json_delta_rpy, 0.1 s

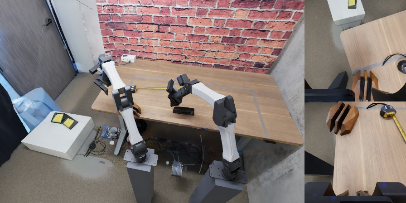R 372 109 107, 6 64 -76, 100 -6 3, 25. L 329 525 202, 11 32 -94, 94 -34 -1, 73. Camera -404 101 946, 67 13 -73, 19 -98 0

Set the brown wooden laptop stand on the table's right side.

{"right": {"position": {"x": -3.1, "y": 7.6, "z": -0.5}, "rotation": {"roll": 0.8, "pitch": 0.0, "yaw": -0.2}, "grip": 0.32}, "left": {"grip": 1.00}}
